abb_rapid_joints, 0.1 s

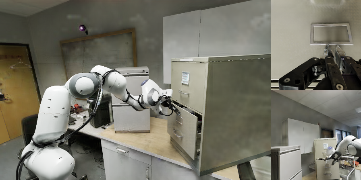R joints 4 20 -30 -106 -21 165 41, 716 -321 393, 53 -47 -71, 68 73 2, 14. Camera -173 -562 784, 81 54 -23, 55 -84 -5
MoveAbsJ [3.9,19.7,-29.9,-105.7,-20.8,164.8,40.7], vmax, fine, tool0;
g_MoveTo 13.6;

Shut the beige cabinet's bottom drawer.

MoveAbsJ [0.3,26.0,-28.2,-99.5,-19.0,167.8,38.0], vmax, fine, tool0;
g_MoveTo 13.5;
